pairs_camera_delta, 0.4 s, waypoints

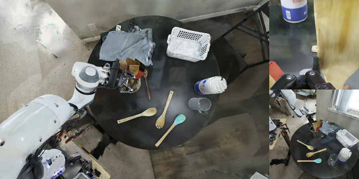R 10 -29 772, 90 23 36, -22 97 -5, 52. Camera 1005, 0 -8 -100

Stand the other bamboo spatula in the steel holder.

position x=+1 y=+0 z=-2 rotation rx=+0.1 ry=-0.3 rz=+0.1 grip=-40
